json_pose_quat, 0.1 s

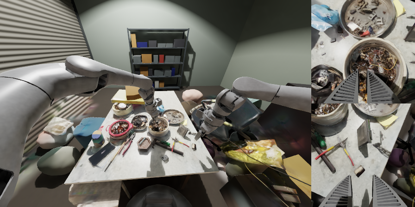R 441 -272 140, 17 6 -98, 50 -87 3, 52. L 634 34 115, 26 -14 -96, -74 -66 -10, 18. Base. Camera 47 26 665, 84 0 -54, 0 -100 0
{"right": {"position": [0.441, -0.272, 0.140], "rotation": [0.006, -0.962, -0.257, -0.088], "gripper": 0.052}, "left": {"position": [0.634, 0.034, 0.115], "rotation": [0.011, 0.900, -0.409, 0.147], "gripper": 0.018}, "base": [0.000, 0.000, 0.000]}

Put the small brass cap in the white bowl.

{"right": {"rotation": [0.007, -0.962, -0.257, -0.088], "gripper": 0.051}, "left": {"position": [0.635, 0.030, 0.107], "rotation": [0.013, 0.900, -0.411, 0.149], "gripper": 0.013}}
